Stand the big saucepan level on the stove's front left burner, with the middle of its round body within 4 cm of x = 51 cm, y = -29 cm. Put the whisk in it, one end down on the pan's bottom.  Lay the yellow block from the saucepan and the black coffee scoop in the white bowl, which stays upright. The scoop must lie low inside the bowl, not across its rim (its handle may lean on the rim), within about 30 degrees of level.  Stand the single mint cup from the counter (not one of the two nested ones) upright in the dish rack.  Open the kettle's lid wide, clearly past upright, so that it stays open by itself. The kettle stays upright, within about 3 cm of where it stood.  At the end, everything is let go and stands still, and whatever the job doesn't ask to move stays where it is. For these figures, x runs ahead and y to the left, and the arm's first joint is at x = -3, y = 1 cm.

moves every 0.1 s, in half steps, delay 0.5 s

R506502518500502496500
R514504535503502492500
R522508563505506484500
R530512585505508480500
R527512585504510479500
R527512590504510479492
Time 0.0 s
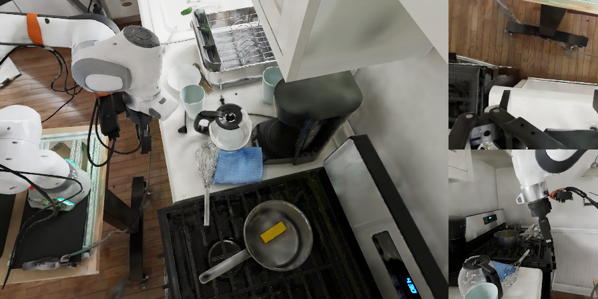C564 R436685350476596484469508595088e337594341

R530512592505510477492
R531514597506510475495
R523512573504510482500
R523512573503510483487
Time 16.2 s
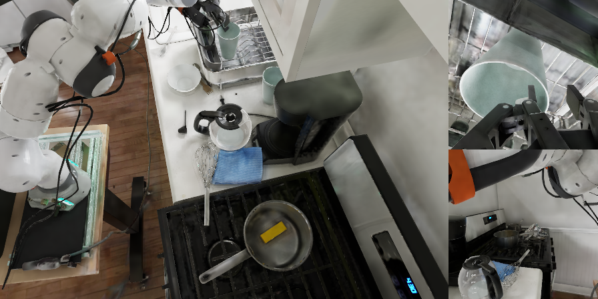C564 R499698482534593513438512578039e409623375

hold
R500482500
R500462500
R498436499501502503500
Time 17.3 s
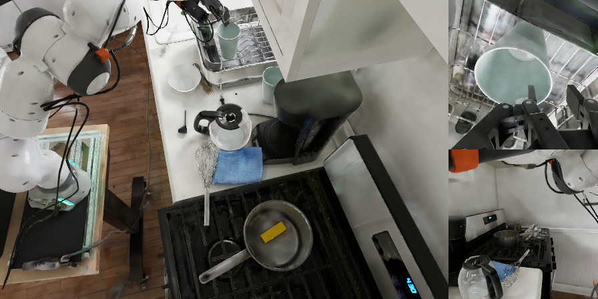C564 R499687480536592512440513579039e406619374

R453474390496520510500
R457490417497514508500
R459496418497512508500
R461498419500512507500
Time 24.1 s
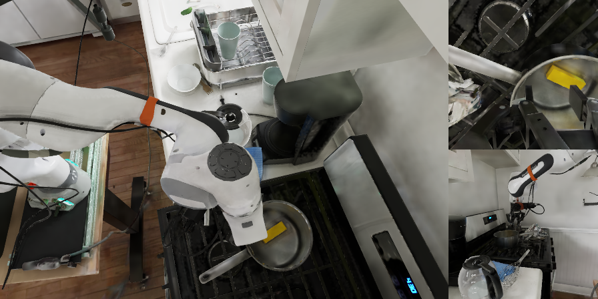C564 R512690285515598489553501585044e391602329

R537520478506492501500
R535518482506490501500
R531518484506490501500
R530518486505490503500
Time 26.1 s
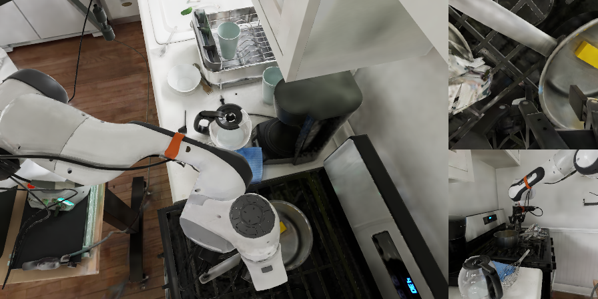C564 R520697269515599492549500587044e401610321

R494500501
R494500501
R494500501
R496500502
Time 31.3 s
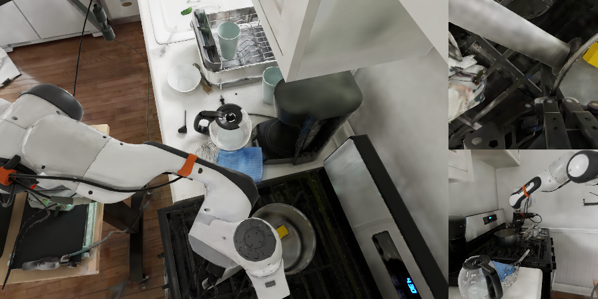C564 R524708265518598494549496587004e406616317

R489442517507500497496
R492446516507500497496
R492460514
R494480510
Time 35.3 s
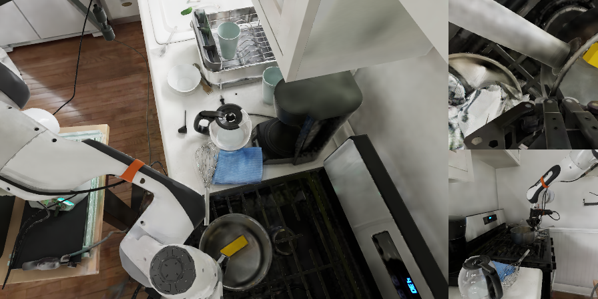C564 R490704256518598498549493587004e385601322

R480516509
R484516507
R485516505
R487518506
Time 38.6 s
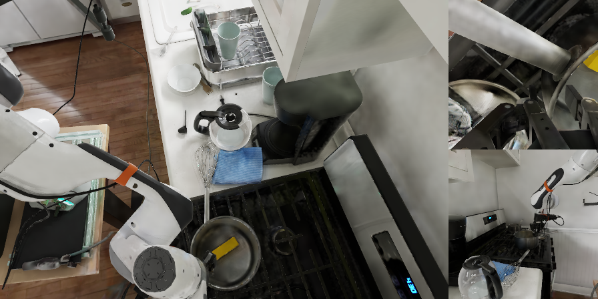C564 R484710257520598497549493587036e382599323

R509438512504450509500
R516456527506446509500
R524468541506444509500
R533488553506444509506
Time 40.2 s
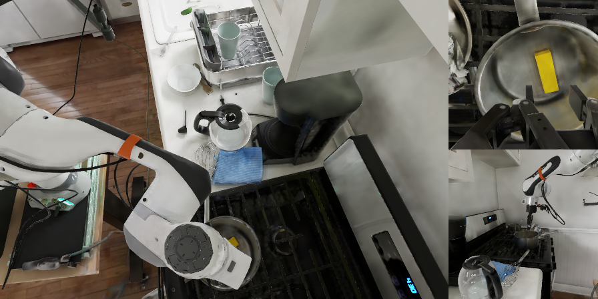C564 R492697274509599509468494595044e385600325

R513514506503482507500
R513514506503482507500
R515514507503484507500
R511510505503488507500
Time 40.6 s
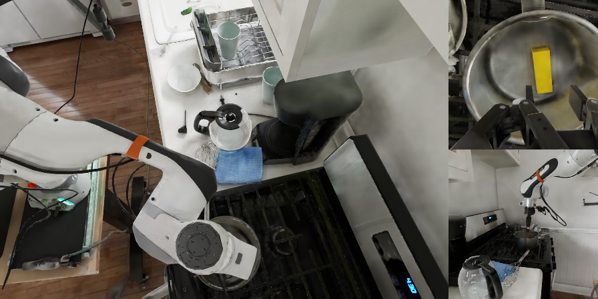C564 R493700276507599510457494590044e387601324

R511506502501492506500
R509502501501494506500
R507500500501496506500
R508500498502498504500
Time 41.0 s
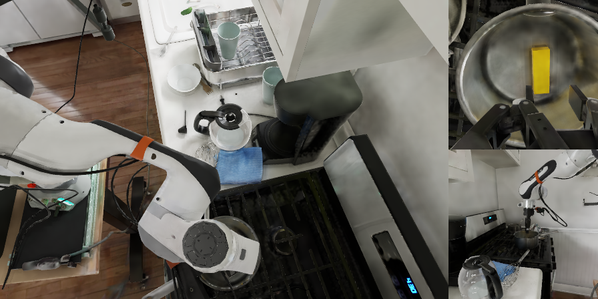C564 R494702277506599511450493586044e388602323

R508502498502498504500
R508502498
R505502496
R502502497
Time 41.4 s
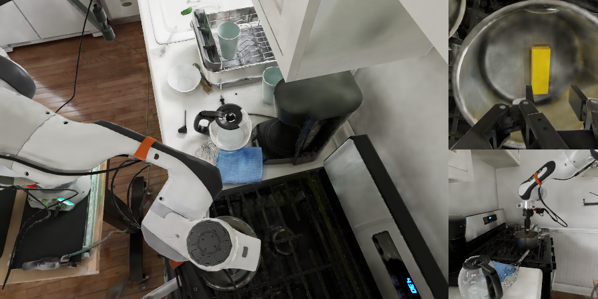C564 R494703278505599511448494585044e389602323

hold
hold
hold
hold
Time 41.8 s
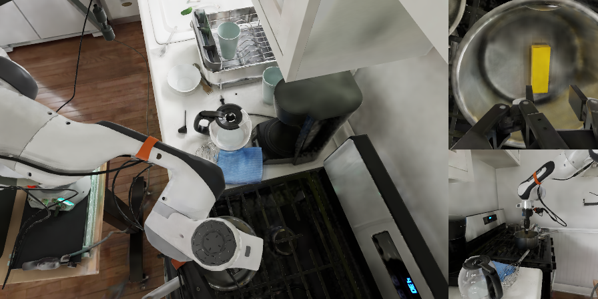C564 R495703278504599511447492584044e390603323

hold
hold
hold
hold
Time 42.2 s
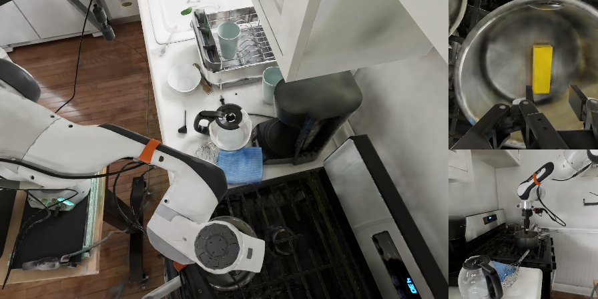C564 R496703277503599512447492584044e391603322

hold
hold
hold
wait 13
R502514501
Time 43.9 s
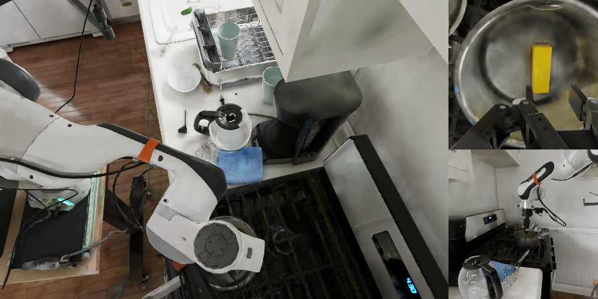C564 R495703277503599512447492584044e390603322

R503530502
R505556503
R510578504
R514592504
R517596506
R520584505
R522572507
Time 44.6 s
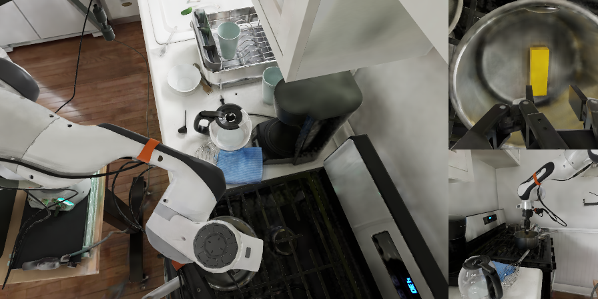C564 R494705278502599512447491584044e391604322

R521556504
R521546504
R521530501
R519520500
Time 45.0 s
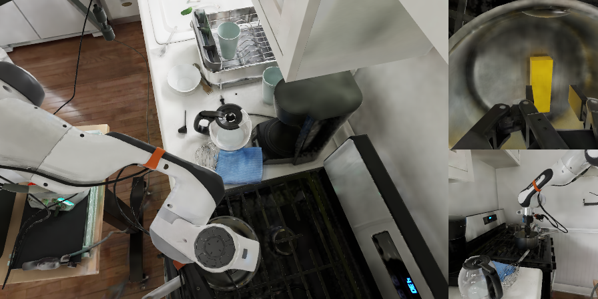C564 R493717279502599512448490585044e393605321

R520512498499500497460
R520510498499500497460
R520510498499500497460
R520510498499500497470
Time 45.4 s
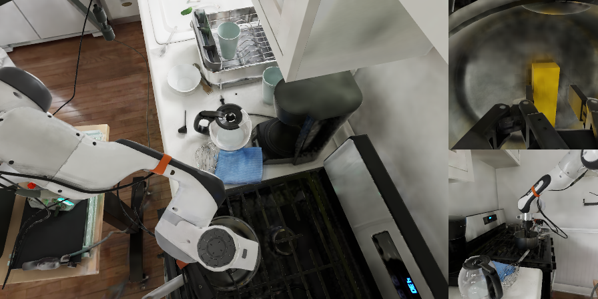C564 R494724280502599512447490585044e395607320

R517510499499500497473
R515510498501500498473
R513510498500500500473
R508510498
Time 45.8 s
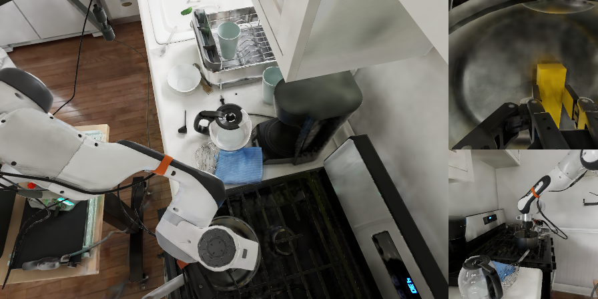C564 R494724280502599512447490585027e396607319

R506510499
R501510498
R500510500
R498496499
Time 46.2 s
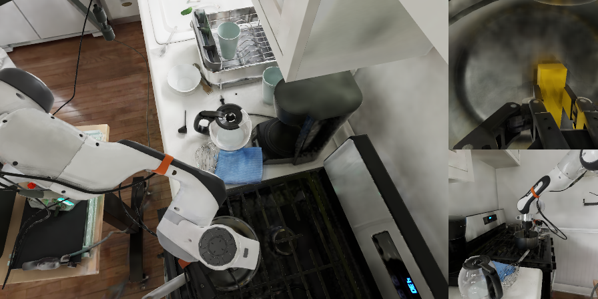C564 R495724280503599512447492584027e396607319

R498482499
R498456499
R498434499
R493426500
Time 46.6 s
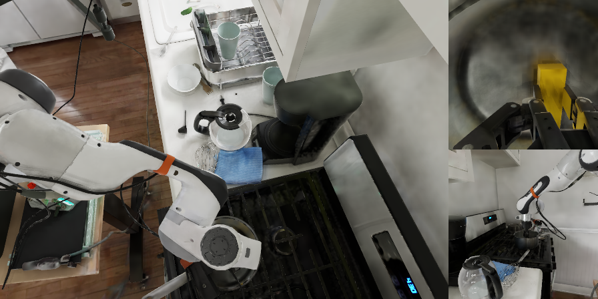C564 R496724280503599512447492584027e396608319

R486426503
R481442504
R480458506
R478472505
R478478505501502506490
R478480505501502506490
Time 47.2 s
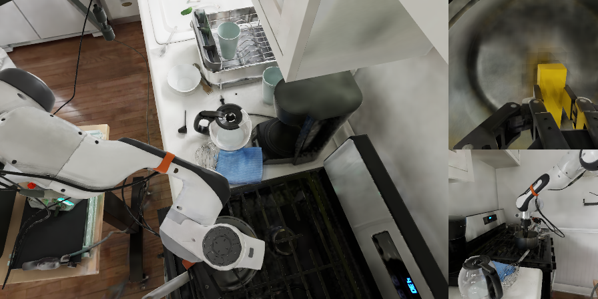C564 R499718279505599511446493584027e396607320

R478480505502502504490
R481480504
R486484503
R491490504
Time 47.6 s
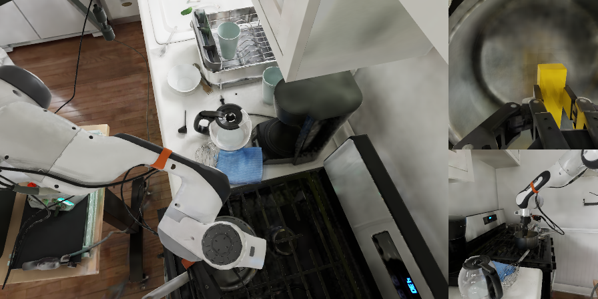C564 R499715279505599511446493584027e395606320

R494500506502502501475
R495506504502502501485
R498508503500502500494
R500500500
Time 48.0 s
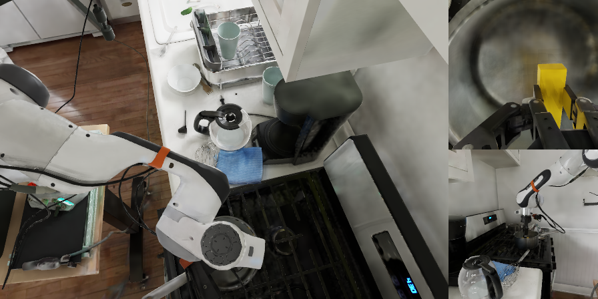C564 R497713279503599512446492584025e394606321

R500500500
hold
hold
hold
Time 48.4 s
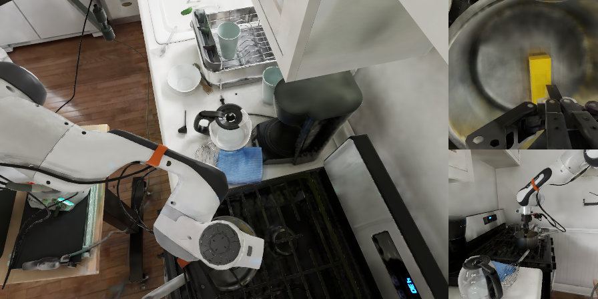C564 R496712280502599512447491584000e393605321

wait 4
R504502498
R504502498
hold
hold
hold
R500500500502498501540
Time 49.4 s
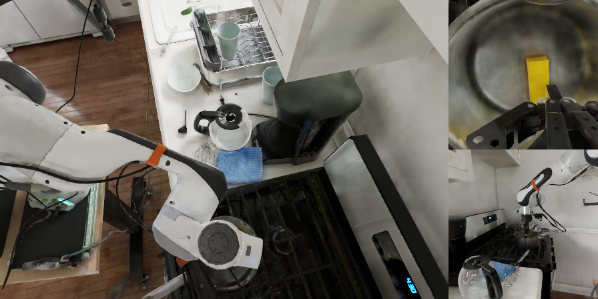C564 R496712280503599512447491585000e393605321

R500500500502498501540
R500500500502498501540
R500500500501498503532
R500500500501498503523
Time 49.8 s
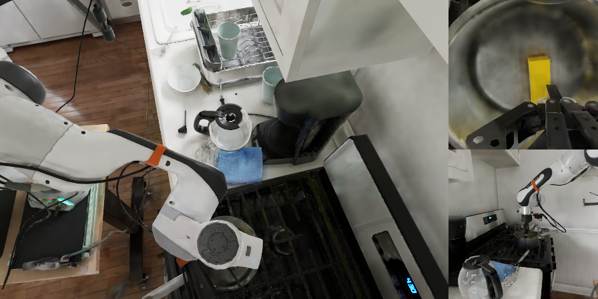C564 R496712279503599512448492585000e393605321

R500500500501498503514
hold
hold
hold
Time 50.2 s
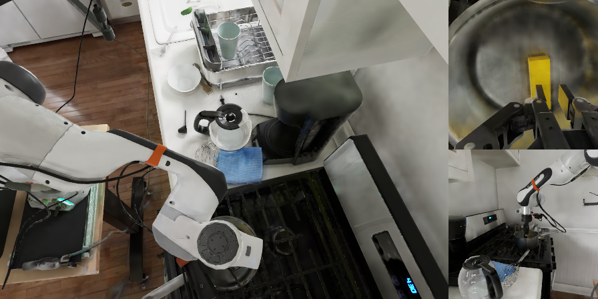C564 R496712280503599512448492585031e393605321

hold
R502500497
R503500495
R502502497
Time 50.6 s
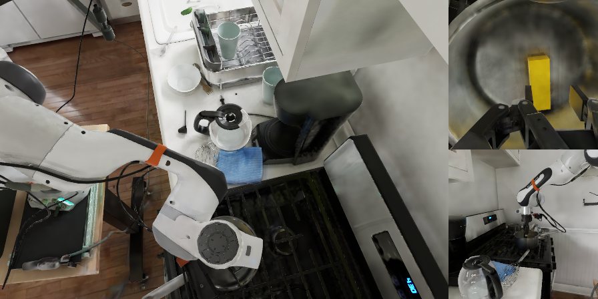C564 R496712280503599512448491585045e393605321

R502502497
R508514498498496499500
R513524498498494499500
R519540500498490499500
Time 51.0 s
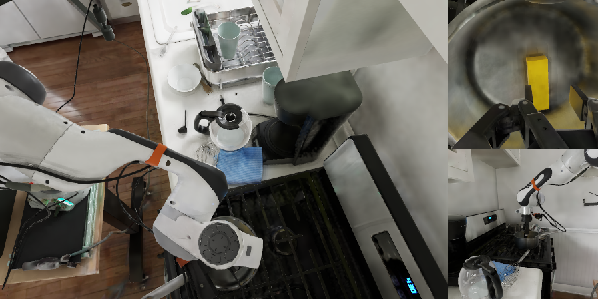C564 R496712280502599513447491584045e393605321

R525554501499488497500
R523556500498492496500
R519554500498496496500
R514544500
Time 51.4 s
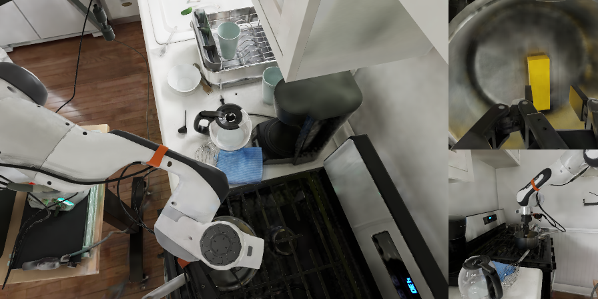C564 R496713280502599513446490584045e394606321

R513534498
R513520498496500495500
R511510497496500495500
R511502497497500493460
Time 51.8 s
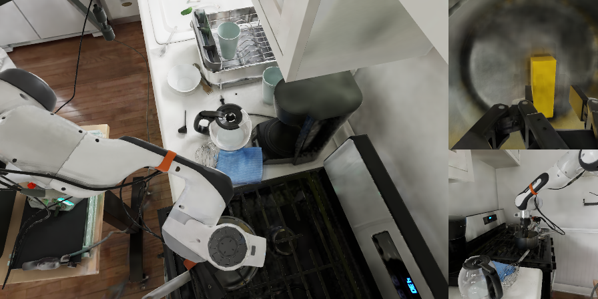C564 R498721281500599514442489581045e397608319

R509500496497500493460
R509500496497500493460
R509500496497500493468
R506500499498500496472
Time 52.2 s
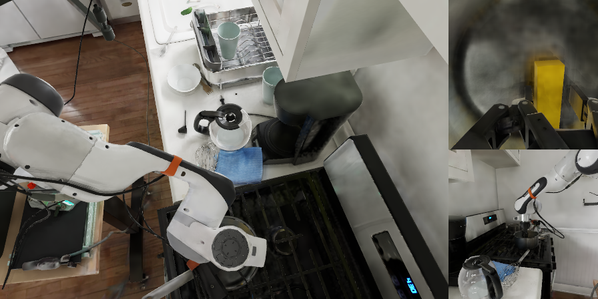C564 R498725281499599514442488581045e399610318

R502502501499500497472
R498502503498500499472
R496502502
R493500503
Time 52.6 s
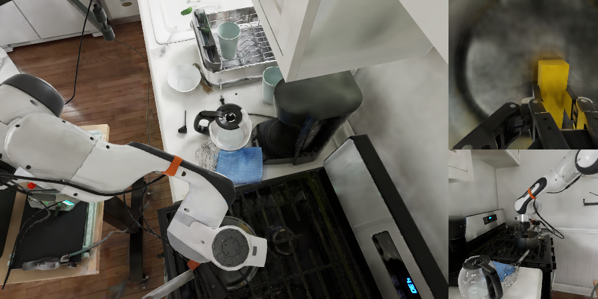C564 R499725281501599513442490581028e400610318

R494500501
R494500501
R494486501
R494472501
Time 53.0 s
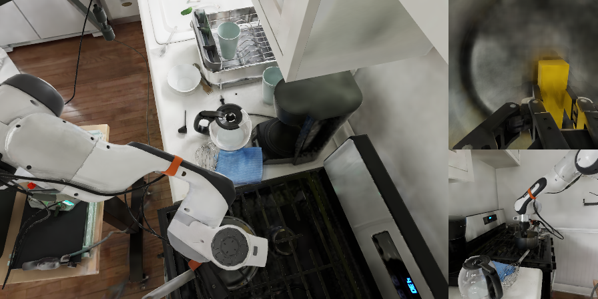C564 R500725280502599512441491581028e400610318

R494448501
R494426501
R492422502
R489426503
R492448502502502504490
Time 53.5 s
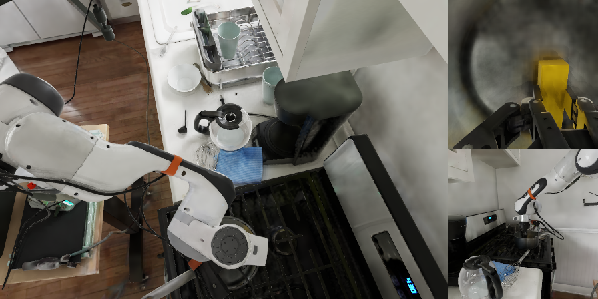C564 R500725281502599512441491580028e399610319

R493468500504504505490
R494482501504504505490
R494488501504504505490
R496488502504502505490
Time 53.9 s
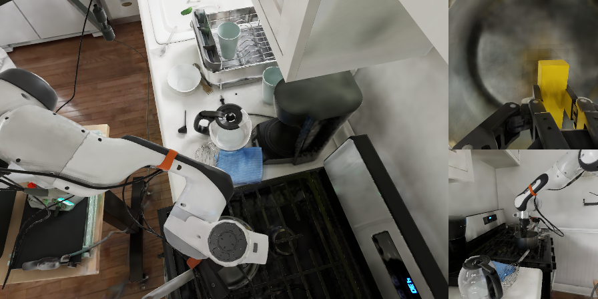C564 R500717281504599511441493580028e397608320

R496488502504502505490
R499486502504502505490
R502488501
R504492500
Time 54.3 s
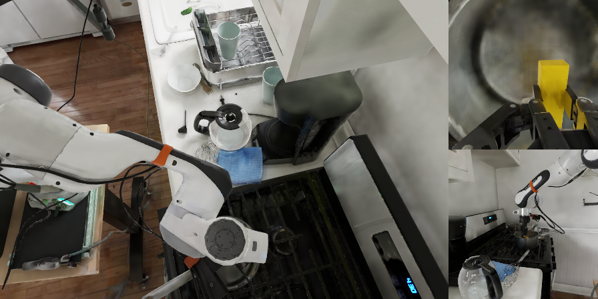C564 R500714280504599511441494580028e395606321

R504498500
R504504500
R504506500
R503506499
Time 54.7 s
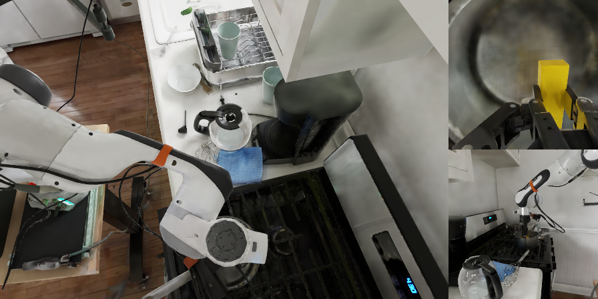C564 R499713281502599512441491581028e395606321

R503506499
R503504499
hold
hold
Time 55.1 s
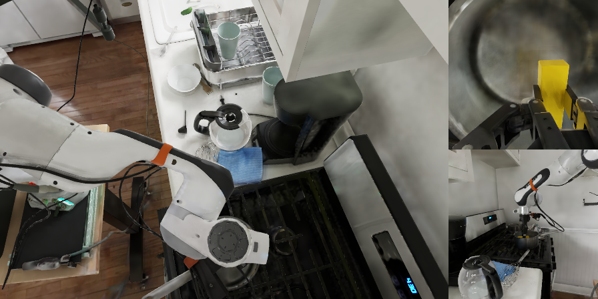C564 R499712281502599512442491581028e395606321

hold
hold
hold
R494482501498502499490
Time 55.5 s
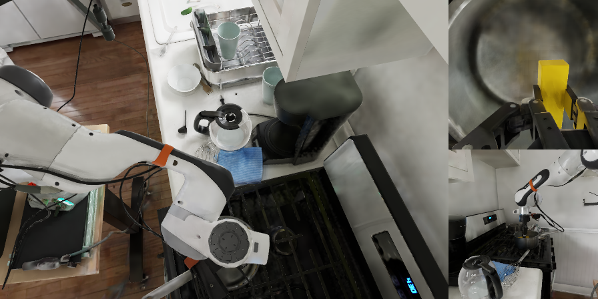C564 R499713281501599513442490581028e395607321

R486464503
R469432512498502496490
R451402519
R432388540498502496490
R419386558495504497490
R415412576495504497490
R416436589495504497490
R423460586
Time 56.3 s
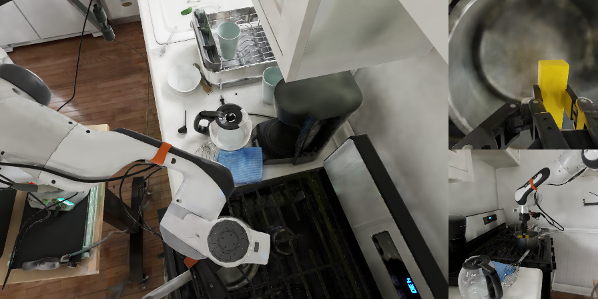C564 R499707281503599512442492581028e392604322

R429480592
R432492594497502498490
R434498598
R447502573496504495490
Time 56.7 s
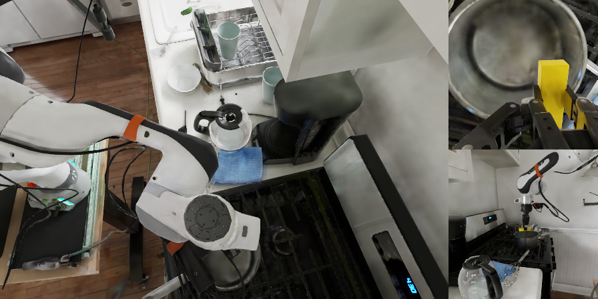C564 R492691288505599510443495582028e382598329

R453506572494504494490
R453512575495504492490
R453516586495504492490
R461514570495504492490
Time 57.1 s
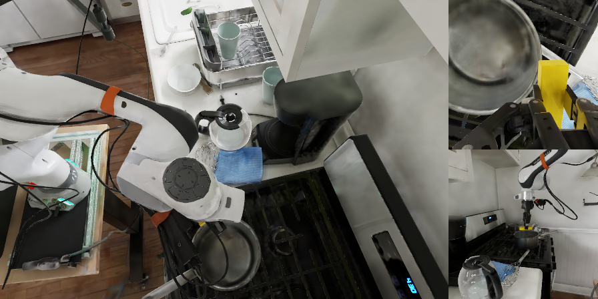C564 R484688301504599510443494582028e372595336

R458516571495504492490
R456518574495504492490
R454522582495504492490
R462518566495502492490
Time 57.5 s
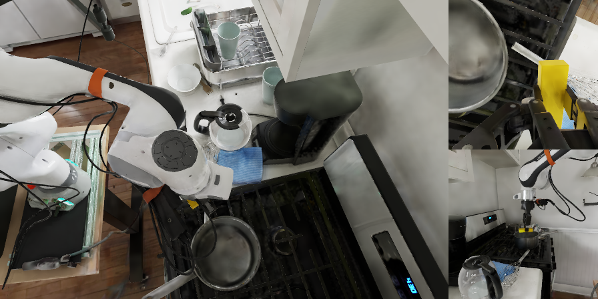C564 R480688312504600509444495583028e365593340

R458518568495502490490
R456520571495504490490
R452524581495504490490
R458520563495504492490
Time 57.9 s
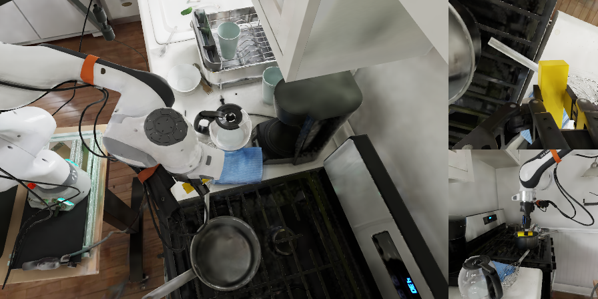C564 R476690323505600507445497583028e359592344

R457520565495502492490
R457520565496504491490
R455524576496504491490
R460520560496504491490
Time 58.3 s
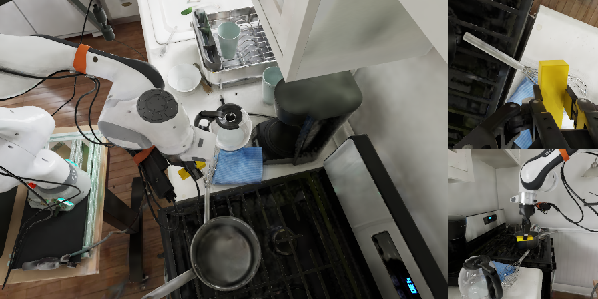C564 R471693334507600506445499584028e354592348

R459522562495502492490
R460522565496504491490
R458526575496504491490
R466522559496502491490
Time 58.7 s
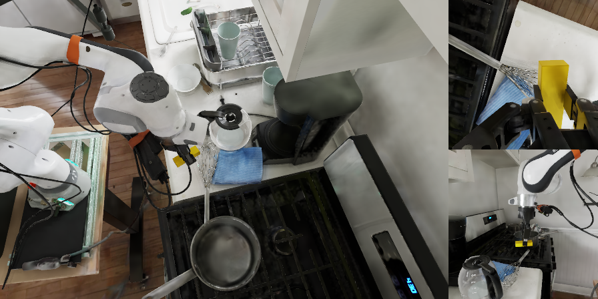C564 R467695345507600505446500584028e348593350

R466524562496502491490
R467524564496504491490
R468528574496504491490
R472524556495504492490
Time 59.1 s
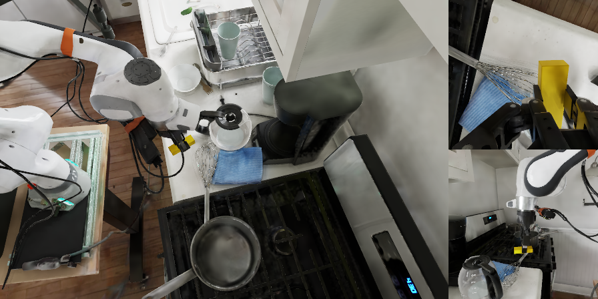C564 R463698356508600503447502585028e344594352

R475524560495502492490
R478526562496504491490
R480530574496504491490
R483528558498502492490
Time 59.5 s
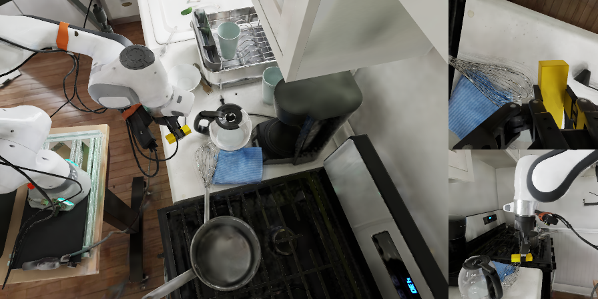C564 R459700367510600502447503585028e341594354

R485530562497502493490
R490532565499502494490
R495536577497502493490
R497530562499502494490
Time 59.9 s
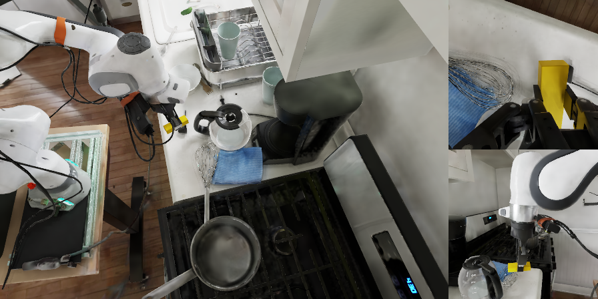C564 R457703378511599500448506585028e340594355

R502528565497502493490
R507528568497502493490
R510530579496502495490
R511526561
